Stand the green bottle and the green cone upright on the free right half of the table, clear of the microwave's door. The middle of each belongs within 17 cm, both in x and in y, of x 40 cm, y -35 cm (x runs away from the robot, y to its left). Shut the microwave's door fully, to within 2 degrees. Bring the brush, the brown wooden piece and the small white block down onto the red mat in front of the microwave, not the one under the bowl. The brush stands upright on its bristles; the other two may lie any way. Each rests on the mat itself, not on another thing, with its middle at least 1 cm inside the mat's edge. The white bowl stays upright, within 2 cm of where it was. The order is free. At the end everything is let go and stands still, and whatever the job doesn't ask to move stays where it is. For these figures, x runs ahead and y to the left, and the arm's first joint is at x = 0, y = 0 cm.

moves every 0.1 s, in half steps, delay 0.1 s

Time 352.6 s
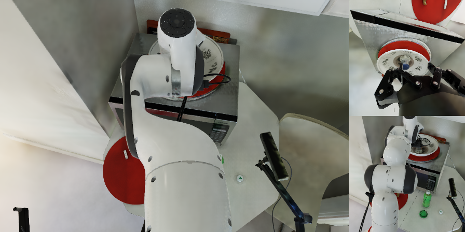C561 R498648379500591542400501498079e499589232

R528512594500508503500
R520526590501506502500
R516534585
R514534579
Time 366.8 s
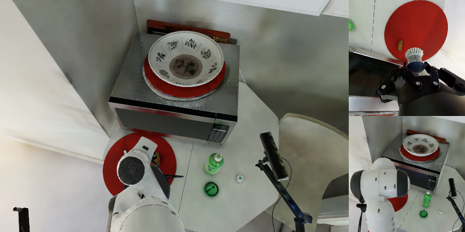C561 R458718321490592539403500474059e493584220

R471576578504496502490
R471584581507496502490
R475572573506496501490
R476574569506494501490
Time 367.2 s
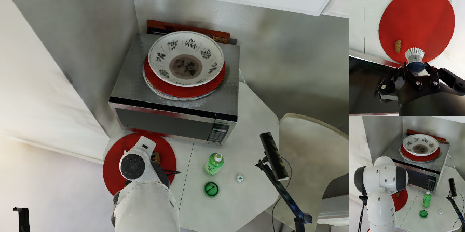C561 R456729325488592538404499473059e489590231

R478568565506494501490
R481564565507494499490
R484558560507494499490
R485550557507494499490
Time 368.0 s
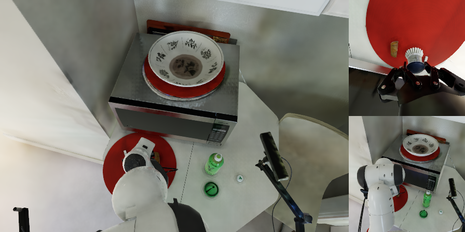C561 R453743330488592538405499470059e483600243

R491524539506498501490
R493524539506498501490
R493522539507498499490
R493516539507498499490
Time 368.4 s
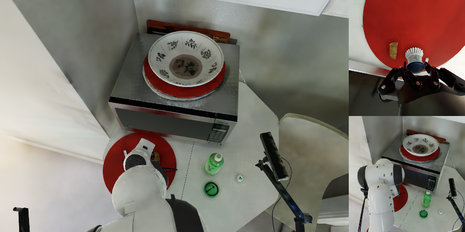C561 R453746330487592537405499470059e482602245

R492510538507498499490
R491506536506500501490
R491504536506500501490
R491504536506500501490
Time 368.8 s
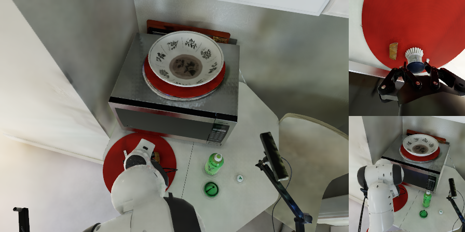C561 R453747330487592538405500469059e481603246

R493504532
R494506521
R496506511
R500502503
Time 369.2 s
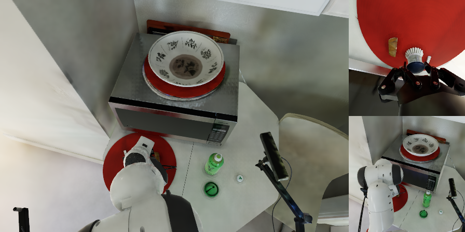C561 R452747334487591540405500469059e480605247

hold
R502496496
R502496496
R502496496
R502496496
R502496496
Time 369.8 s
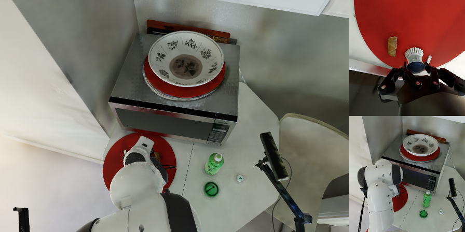C561 R452748335487591540405500469059e480606248

R502496496
R502496496
R502496496
R502496496
R502496496
R502496496
R502498496
R502500496
R502500496
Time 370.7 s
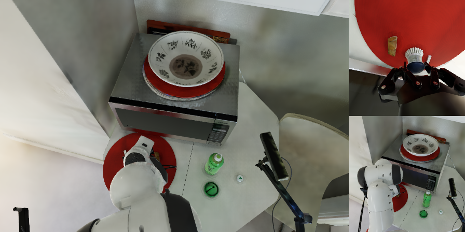C561 R452748335487591540405500469059e480605247

hold
hold
R501500502500500500521
R501500502500500500521
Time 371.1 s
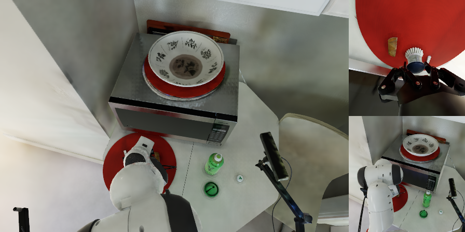C561 R452748334487591540405500469059e480605247

R501500502500500500521
R501502502500500500514
R502502499500500500505
R502504499
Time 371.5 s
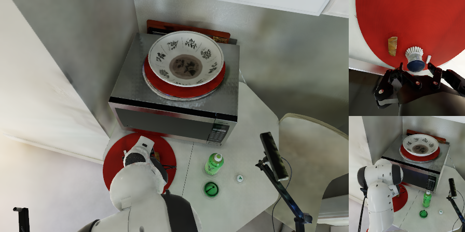C561 R452747335487591540405500469080e480604247

R500504500
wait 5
R505474488
R508446475
R512406459
R515372446
R514360439
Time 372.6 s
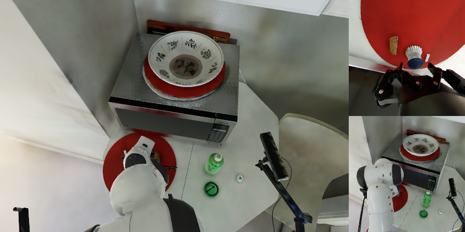C561 R453740332486590541405499470079e483599241

R513358434
R513380440
R514404447
R512442461
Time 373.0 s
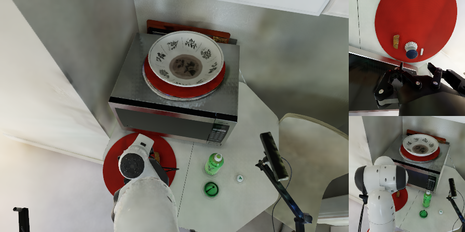C561 R454721326486590541405499470079e490588229

R510470474
R504490483
R502498490
R501498494
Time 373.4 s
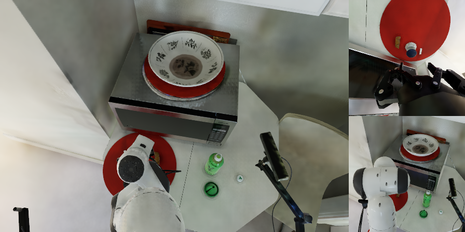C561 R455718323487590541405500469079e493585223

R500496497
R499494498
R499494498
R500496500
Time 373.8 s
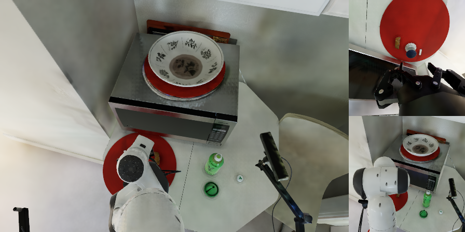C561 R455718323487591540405500469079e493585223

hold
hold
hold
hold
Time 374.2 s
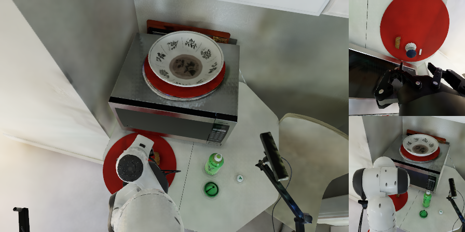C561 R455718323487591540405500469079e493584222

hold
hold
hold
hold
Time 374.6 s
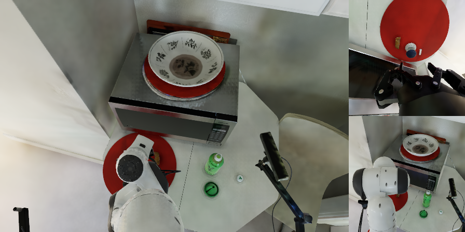C561 R455718323487591540405500469079e493584222

hold
hold
hold
hold
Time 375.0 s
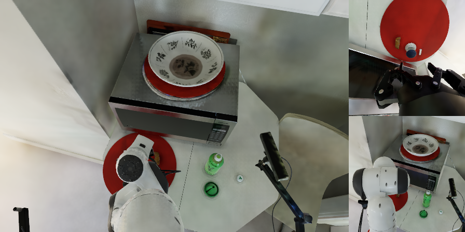C561 R455718323487591540405500469079e493584222

hold
hold
hold
hold
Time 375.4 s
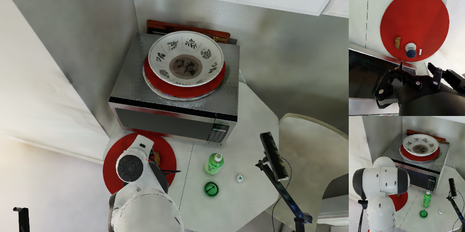C561 R455718323487591540405500469079e493584222

done
